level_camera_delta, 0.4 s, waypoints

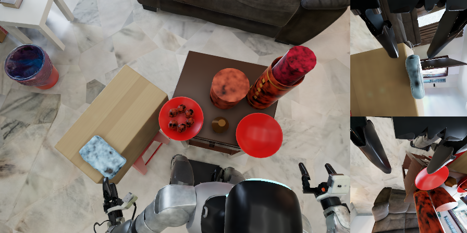R 439 727 31, 0 43 90, -100 -1 0, 78. L -253 874 -26, -33 24 91, -9 -97 23, 63. Camera 1609, -1 96 26, 100 1 0

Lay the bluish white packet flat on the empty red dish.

R500500500500500500501 L495507521500501500501
